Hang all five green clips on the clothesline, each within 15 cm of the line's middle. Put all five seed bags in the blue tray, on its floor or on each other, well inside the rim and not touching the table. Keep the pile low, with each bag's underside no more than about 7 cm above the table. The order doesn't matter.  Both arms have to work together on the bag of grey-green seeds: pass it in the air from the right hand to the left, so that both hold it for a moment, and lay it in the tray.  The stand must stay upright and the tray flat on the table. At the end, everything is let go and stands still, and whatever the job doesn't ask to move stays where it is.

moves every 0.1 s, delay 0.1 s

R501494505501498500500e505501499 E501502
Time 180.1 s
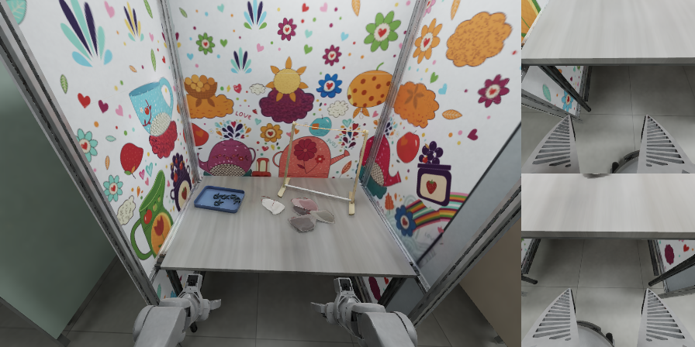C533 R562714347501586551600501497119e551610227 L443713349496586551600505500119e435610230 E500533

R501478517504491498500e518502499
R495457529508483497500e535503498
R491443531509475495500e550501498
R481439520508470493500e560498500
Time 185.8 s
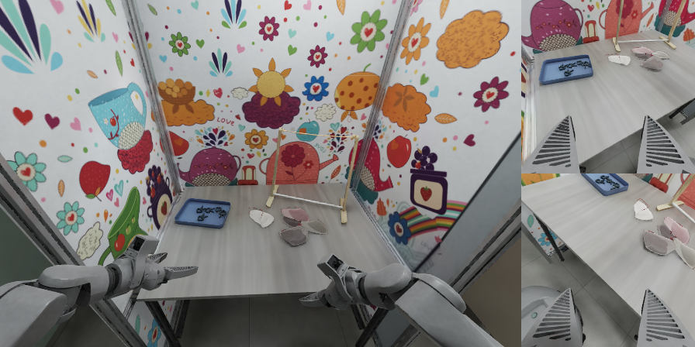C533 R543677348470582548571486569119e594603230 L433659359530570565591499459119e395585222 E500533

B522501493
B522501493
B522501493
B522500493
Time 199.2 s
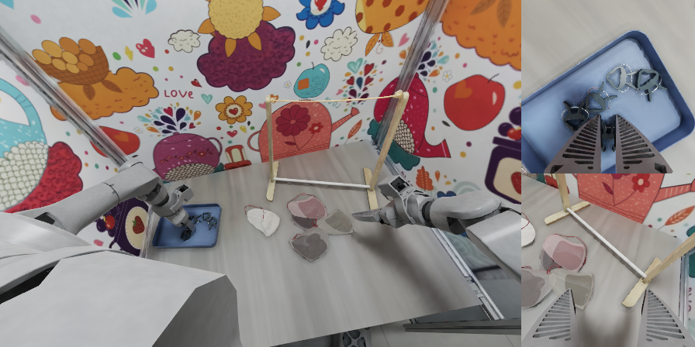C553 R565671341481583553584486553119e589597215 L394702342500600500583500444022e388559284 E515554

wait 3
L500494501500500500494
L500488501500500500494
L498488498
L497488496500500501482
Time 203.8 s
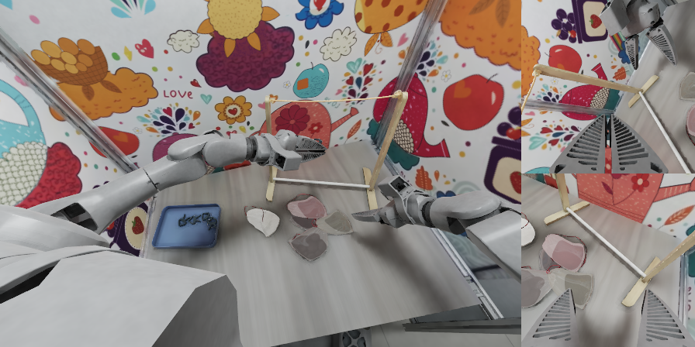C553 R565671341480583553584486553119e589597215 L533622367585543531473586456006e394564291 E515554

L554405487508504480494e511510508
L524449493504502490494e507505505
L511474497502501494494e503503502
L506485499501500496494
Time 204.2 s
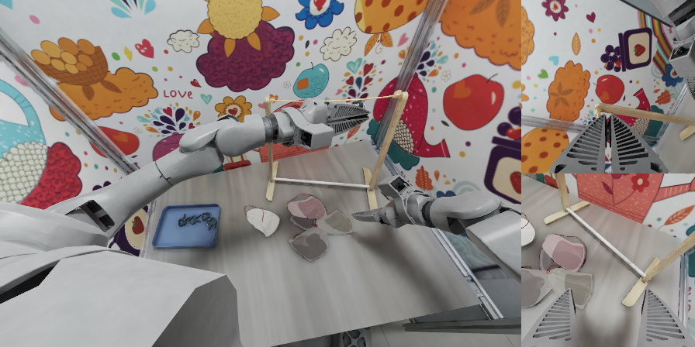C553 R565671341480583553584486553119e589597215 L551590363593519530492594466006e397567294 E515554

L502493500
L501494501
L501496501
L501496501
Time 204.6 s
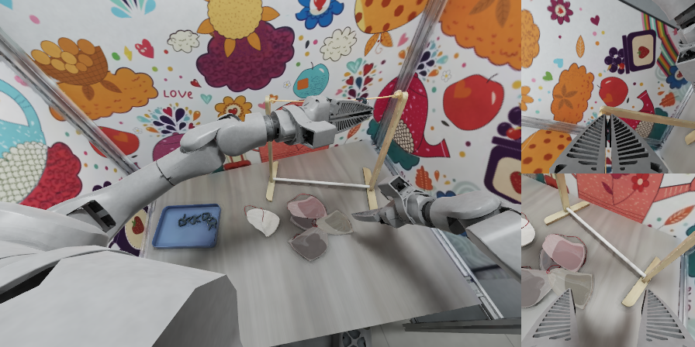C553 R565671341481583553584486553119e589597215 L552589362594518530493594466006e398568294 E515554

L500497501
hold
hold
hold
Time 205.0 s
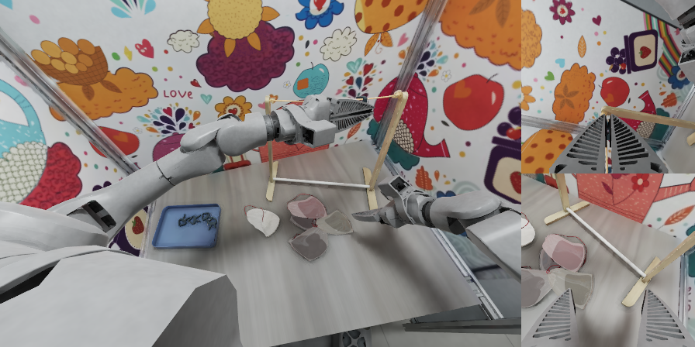C553 R565671341481583553584486553119e589597215 L552588363594517530494594466006e398568294 E515554

hold
L501501505
L502503511
L503502514
L502501509
L502501508
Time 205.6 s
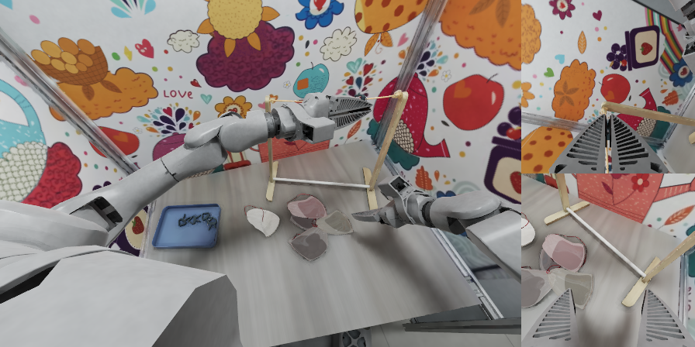C553 R565671341481583553584486553119e589597215 L553589367594516531495594466006e400569296 E515554

L502503510
L502504513501501501494
L502503509
L501501503
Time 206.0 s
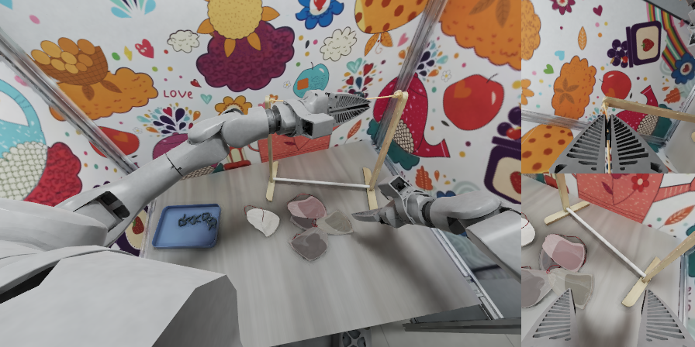C553 R565671341481583553584486553119e589597215 L553590372594516530495594466006e402569298 E515554

L501502499
L500503498501500501517
L500503498501500501517
L500502498500500500513
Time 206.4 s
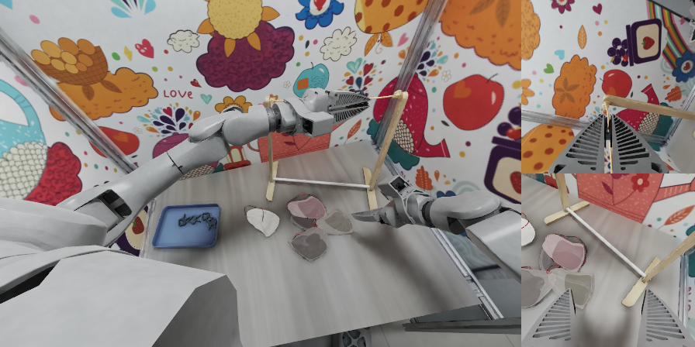C553 R565671341481583553584486553119e589597215 L554590372594516530495594467015e402569299 E515554

L500501498
hold
hold
hold
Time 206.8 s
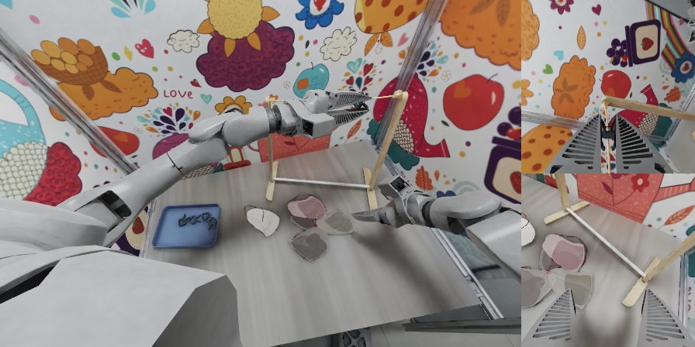C553 R565671341481583553584486553119e589597215 L554590371594516530494594467022e402569299 E515554

L500500501500500500523
L500500501500500500523
L500500500500500500512
hold
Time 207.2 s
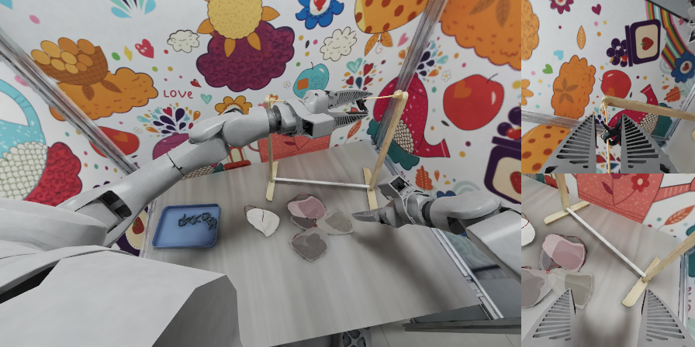C553 R565671341481583553584486553119e589597215 L554590372594516530494594467043e402569299 E515554

hold
hold
hold
hold
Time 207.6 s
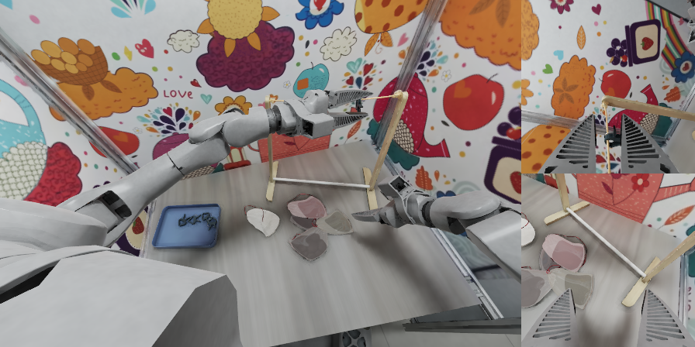C553 R565671341481583553584486553119e589597215 L554590372594516530494594467044e402569299 E515554

hold
L498497495
L495495490
L494497488
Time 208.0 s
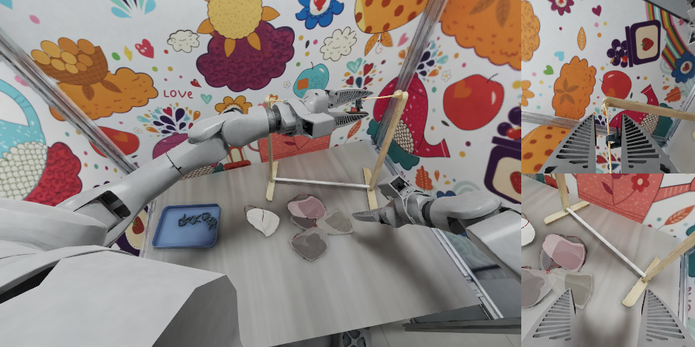C553 R565671341481583553584486553119e589597215 L553589371594516530494594468044e401569298 E515554

L494499488
L495498489
L495499490
L496499491
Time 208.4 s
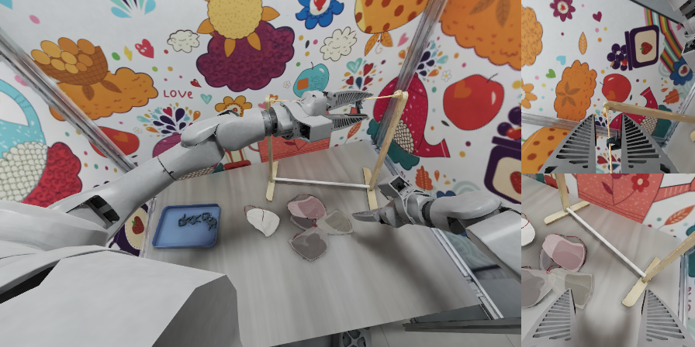C553 R565671341481583553584486553119e589597215 L551588366594516530494594468044e398567296 E515554

L496499492
L497500495
L497496495
L496490494
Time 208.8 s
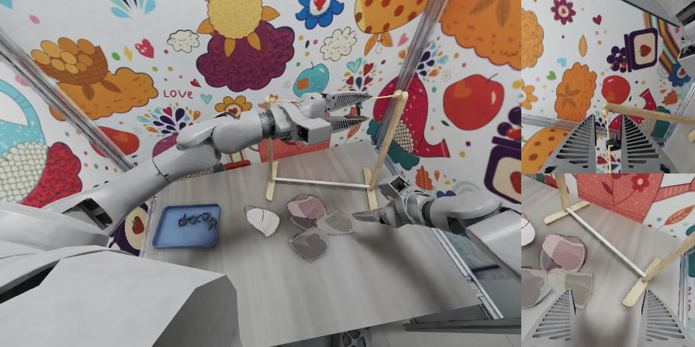C553 R565671341481583553584486553119e589597215 L550587364594516530494594468044e397566294 E515554

L496489493
L496491492
L497495493
L498501495482497496500
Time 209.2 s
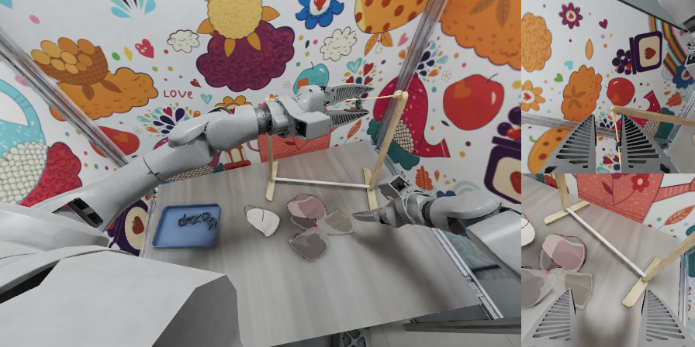C553 R565671341481583553584486553119e589597215 L549580362594515531496595468044e395565292 E515554

L499504497465494490500
L500506497460494488500
L500506496460494488500
L500506496460493488500
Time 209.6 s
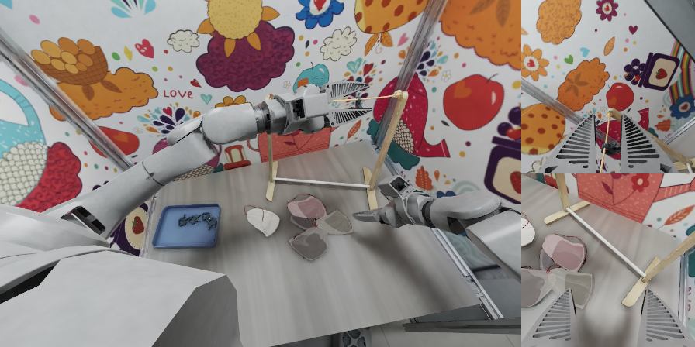C553 R565671341481583553584486553119e589597215 L548579362594515531512570429044e395568290 E515554

L501506495459494488500
L502506494459494488500
L502505495460494488500
L501503497477496493500
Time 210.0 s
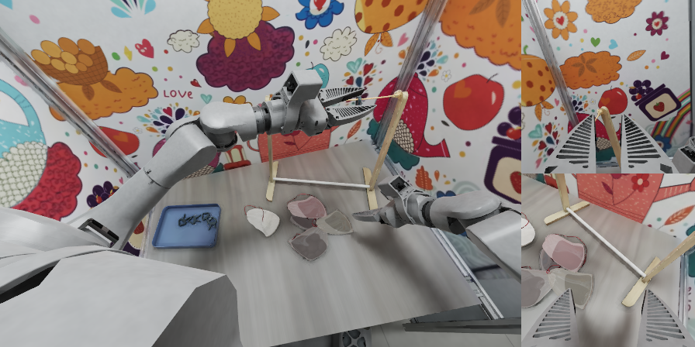C553 R565671341481583553584486553119e589597215 L548580362594517531529515405044e399575286 E515554

L501503498493499498500
L500501498
L500501498
L500502498
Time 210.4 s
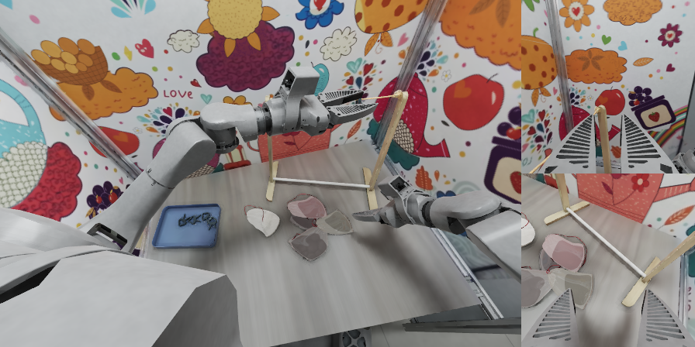C553 R565671341481583553584486553119e589597215 L549581362594517531531502405044e401578284 E515554

L500502498
hold
L496511502500500502500e498499499
L484541510500499509500e495495499
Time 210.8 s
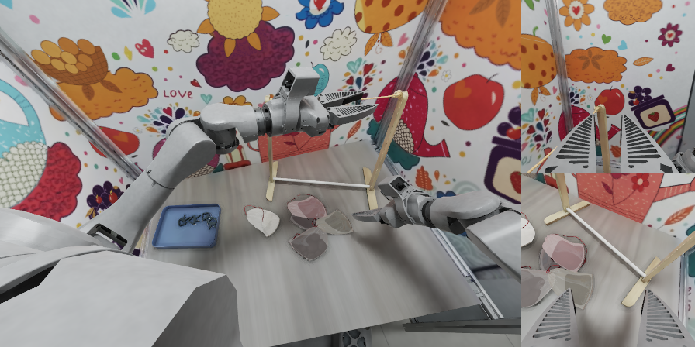C553 R565671341481583553584486553119e589597215 L548582362593518531532502405044e400578284 E515554

L465582517498500518500e491490499
L441617519496500526500e487485500
L411643517493500533500e485481500
L439590506495500521500e490487500
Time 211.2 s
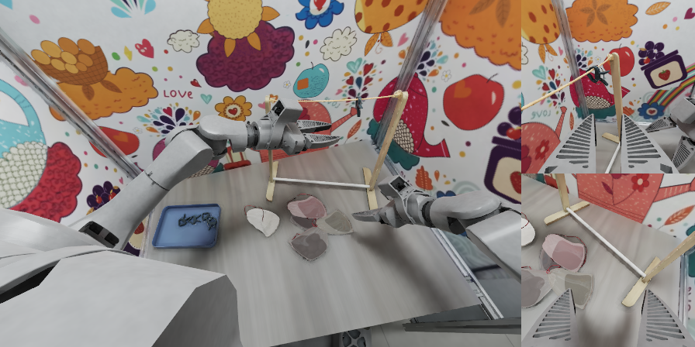C553 R565671341481583553584486553119e589597215 L530618370584544531531508405044e397574284 E515554

L418591501493500524500e490485500
L367624493489501536500e487479501
L401586492491500525500e491485501
L389571483490500525500e491484500
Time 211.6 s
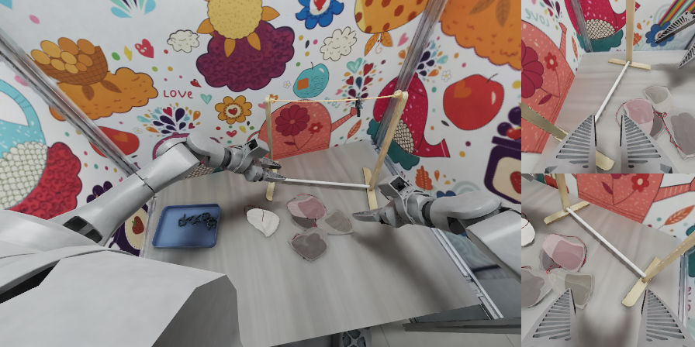C553 R565671341480583553584486553119e589597215 L491661371560576525528510405044e393568284 E515554

L341582470486500535500e489479501
L386553477490499524500e492485500
L392533473490499521500e493486500
L368530464487499526500e493484501
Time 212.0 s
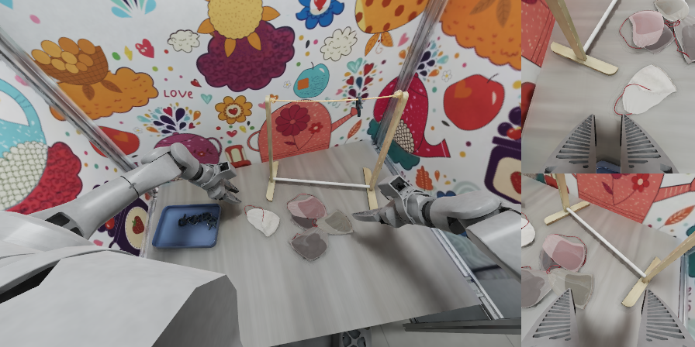C553 R565671341481583553584486553119e589597215 L442686363527595514526507404044e389562285 E515554

L372519463487497525500e494484501
L422505475492498515500e496489500
L468501487496499506500e498495499
L491501493
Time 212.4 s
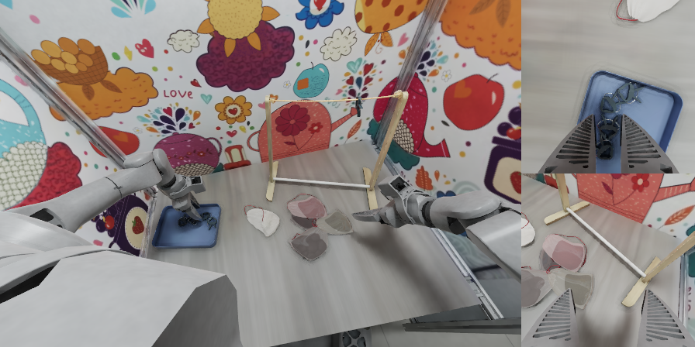C553 R565671341481583553584486553119e589597215 L403692353501600502527502404044e388557285 E515554

L498500496
L499500497
L499500497
L499500497
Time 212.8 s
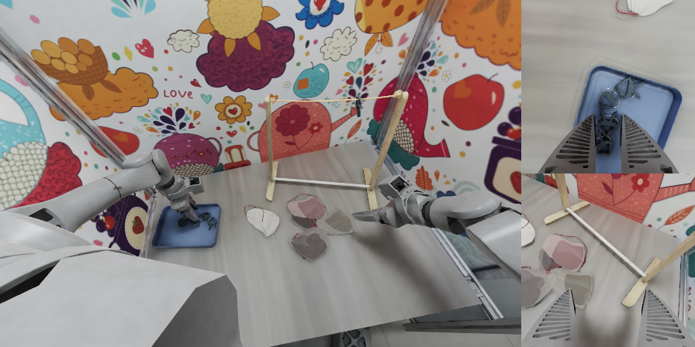C553 R565671341481583553584486553119e589597215 L401692352500600501527501404044e388557285 E515554

hold
hold
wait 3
L501505501501504500500
L500511502501508499500
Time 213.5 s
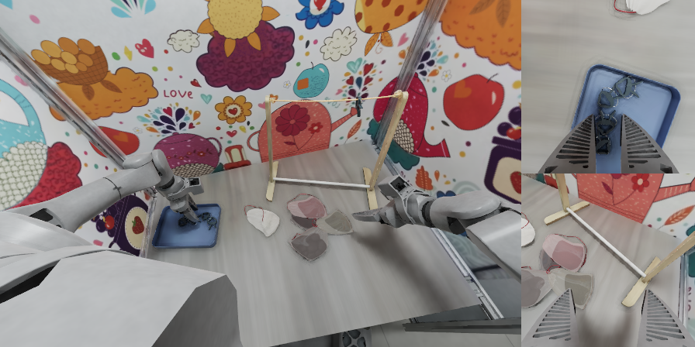C553 R565671341481583553584486553119e589597215 L401693352500600500526500404044e388557285 E515554

L500514504501510499500
L500509506501507500500
L502509506
L502512505
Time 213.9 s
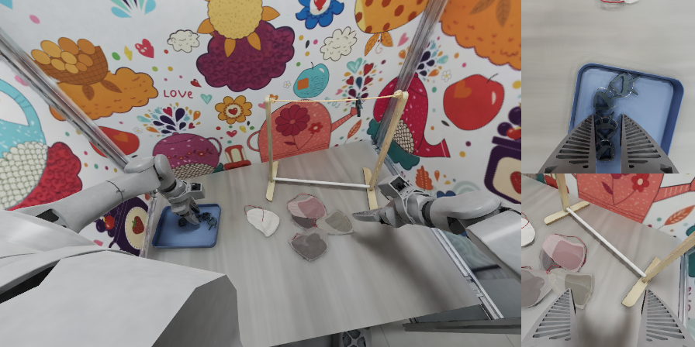C553 R565671341481583553584486553119e589597215 L401698351500600499516499401044e389559287 E515554

L502513505
L502510506
L502505505
L501501505
